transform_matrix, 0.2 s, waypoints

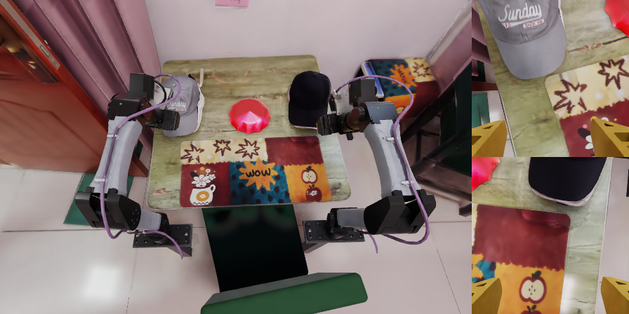R 303 -295 230, 46 9 -88, 15 -99 -3, 68. L 334 268 254, 50 -10 -86, -24 -97 -2, 56. Camera -179 30 951, 46 1 -89, -2 -100 -2
right matrix: 0.873 0.145 0.465 0.303 0.115 -0.989 0.094 -0.295 0.473 -0.028 -0.880 0.230; gripper: 0.068
left matrix: 0.831 -0.242 0.501 0.334 -0.220 -0.970 -0.103 0.268 0.511 -0.025 -0.859 0.254; gripper: 0.056

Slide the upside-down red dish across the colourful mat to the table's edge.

right matrix: 0.829 0.170 0.533 0.320 0.128 -0.985 0.115 -0.278 0.545 -0.027 -0.838 0.226; gripper: 0.058
left matrix: 0.780 -0.285 0.557 0.363 -0.262 -0.957 -0.122 0.246 0.568 -0.051 -0.821 0.247; gripper: 0.042
